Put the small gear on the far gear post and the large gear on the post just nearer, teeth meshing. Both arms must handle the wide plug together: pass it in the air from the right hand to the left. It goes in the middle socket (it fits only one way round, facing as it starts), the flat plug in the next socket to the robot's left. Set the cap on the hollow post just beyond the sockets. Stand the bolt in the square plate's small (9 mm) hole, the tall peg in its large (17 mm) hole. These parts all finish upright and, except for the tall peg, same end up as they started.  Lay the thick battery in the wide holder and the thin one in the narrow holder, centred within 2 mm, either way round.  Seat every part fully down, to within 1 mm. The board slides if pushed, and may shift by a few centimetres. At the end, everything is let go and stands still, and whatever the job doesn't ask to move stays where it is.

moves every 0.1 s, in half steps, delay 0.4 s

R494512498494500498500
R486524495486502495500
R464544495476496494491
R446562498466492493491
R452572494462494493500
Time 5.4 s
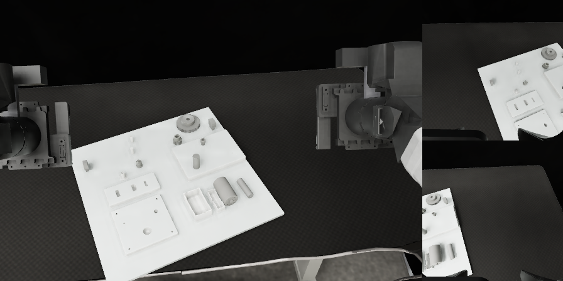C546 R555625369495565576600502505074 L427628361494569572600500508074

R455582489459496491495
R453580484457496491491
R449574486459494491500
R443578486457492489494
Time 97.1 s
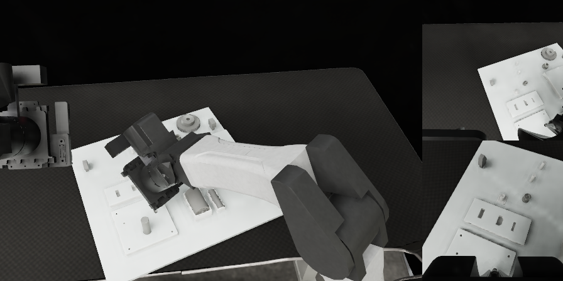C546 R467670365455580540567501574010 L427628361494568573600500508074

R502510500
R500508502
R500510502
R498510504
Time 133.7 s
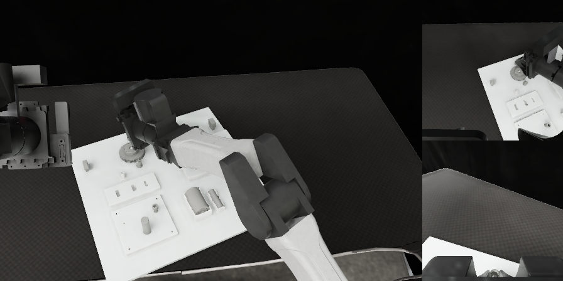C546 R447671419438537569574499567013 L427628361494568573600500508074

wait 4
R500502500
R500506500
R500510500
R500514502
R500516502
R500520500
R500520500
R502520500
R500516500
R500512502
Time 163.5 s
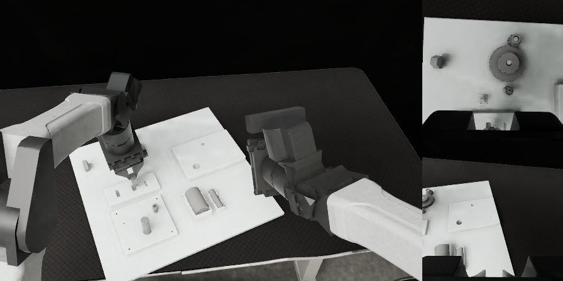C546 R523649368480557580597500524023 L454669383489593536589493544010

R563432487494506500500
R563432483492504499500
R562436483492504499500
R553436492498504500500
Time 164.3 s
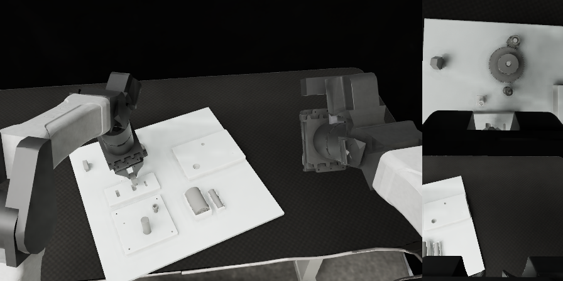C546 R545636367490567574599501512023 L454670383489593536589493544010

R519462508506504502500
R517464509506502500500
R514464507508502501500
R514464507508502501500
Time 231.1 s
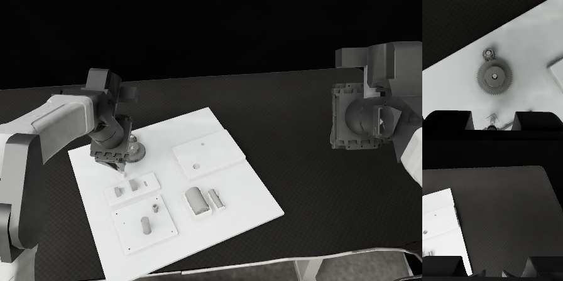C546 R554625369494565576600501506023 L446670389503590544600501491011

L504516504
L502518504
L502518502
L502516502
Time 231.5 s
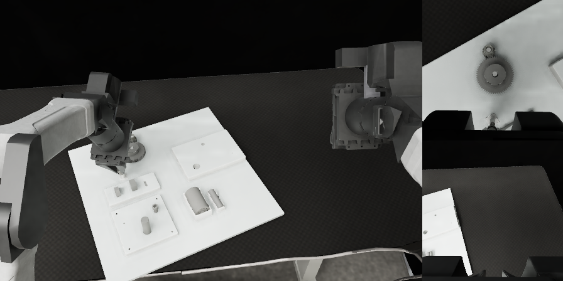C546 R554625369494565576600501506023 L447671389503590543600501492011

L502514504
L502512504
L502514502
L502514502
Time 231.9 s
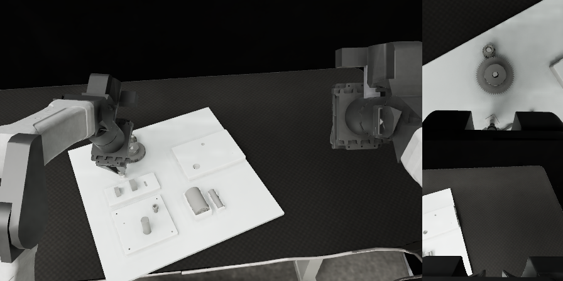C546 R554625369494565576600501506023 L447672389503590544600501492011

L502514502
L502514500
L502514500
L500514500
L500512502
L500510500
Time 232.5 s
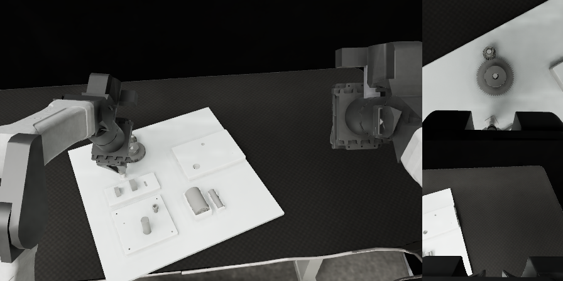C546 R554625369494565576600501506023 L447672389503589545600500493011

L500502500
L500500502
L500500500
L500498500
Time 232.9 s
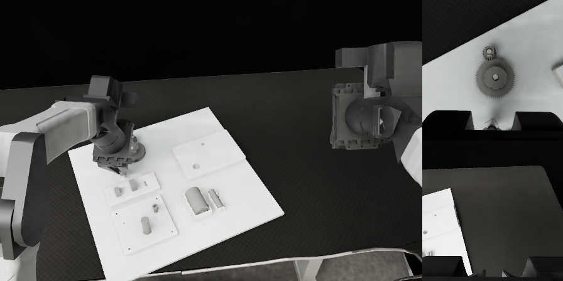C546 R554625369494565576600501506023 L447674390503590544600500494011

hold
L500496498
L500496498
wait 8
L500496500500502500518
L500494500500502500518
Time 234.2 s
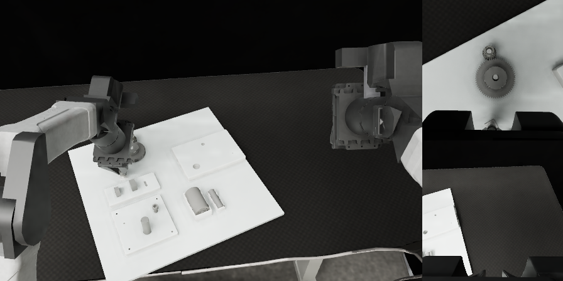C546 R554625369494565576600501506023 L447674390503590544600500494011

L500494500500500500517
L498494502
L498474506506500500500
L499456508512500501500
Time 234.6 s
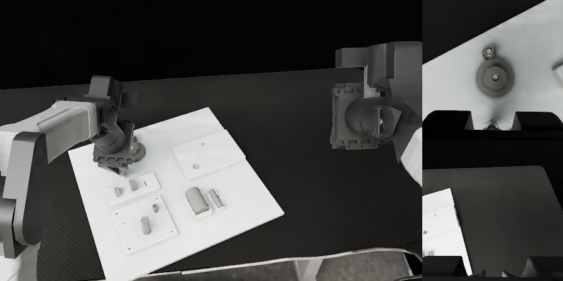C546 R554625369494565576600501506023 L447674390503590543600499493021

L499428512520500500500
L499402514526500500500
L493378508532500500500
L488364499536500501500
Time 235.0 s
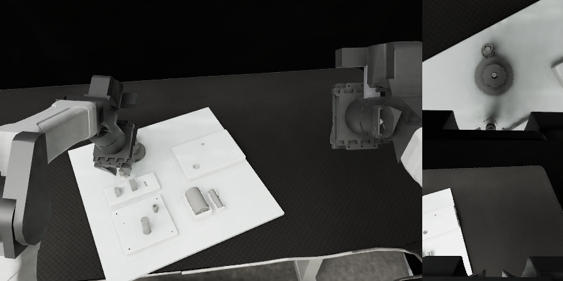C546 R554625369494565576600501506023 L447674389504591542600499493029

L470366470534496501500
L453384436528492502500
L439404409522488504525
L438414399520488506525
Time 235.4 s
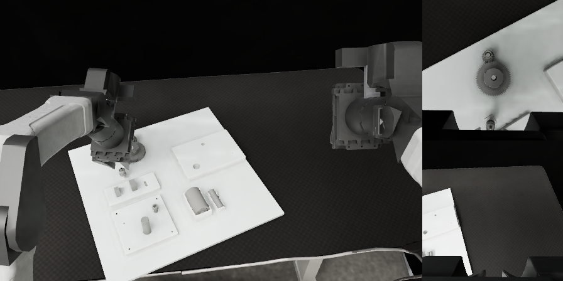C546 R554625369494565576600501506023 L447666390504588548600499493029

L440418395520490506533
L442420393518490505516
L440416399521488508510
L439416407523488508500
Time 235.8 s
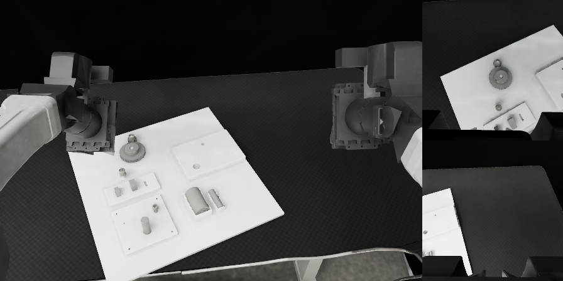C546 R554625369494565576600501506023 L441648382503580560600498498049

L459448433515492507500
L479480458508498505500
L496510478
L499522484496504504500
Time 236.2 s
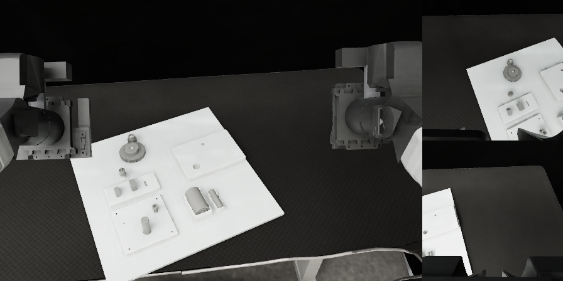C546 R554625369494565576600501506023 L431633367497572569600498506074

L497518484496504506500
L497514486498502506500
L497508488
L497498492
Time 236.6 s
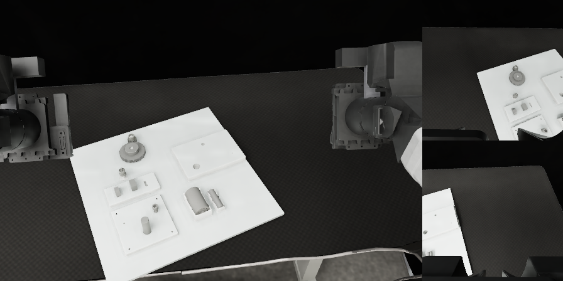C546 R554625369494565576600501506023 L428626363494567574600498509074

L498490498
L498490500
L498496502
hold
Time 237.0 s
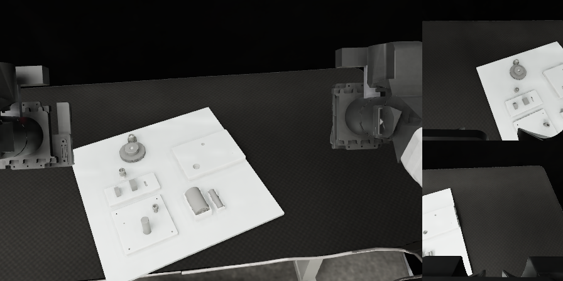C546 R554625369494565576600501506023 L428630361495570571600500508074

hold
hold
hold
hold
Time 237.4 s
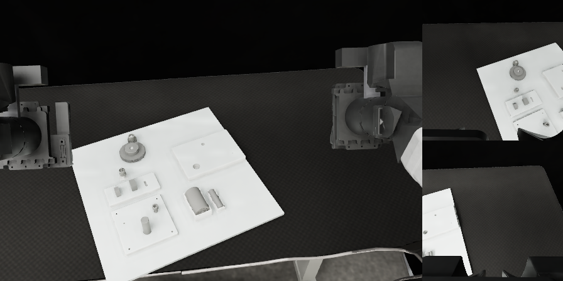C546 R554625369494565576600501506023 L428628360494569573600500508074

hold
L500498504
L500498504
L500498504
L500498504
L502498504
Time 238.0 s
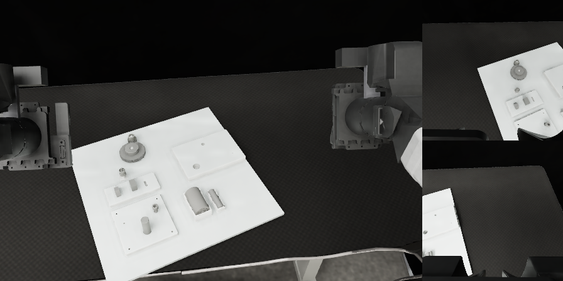C546 R554625369494565576600501506023 L427628360494569572600501508074

L502498504
hold
hold
hold
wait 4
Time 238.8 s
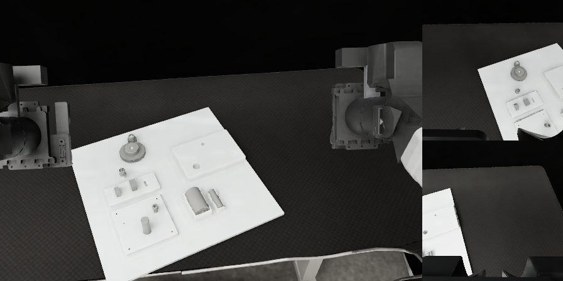C546 R554625369494565576600501506023 L427628360494568573600501508074

done
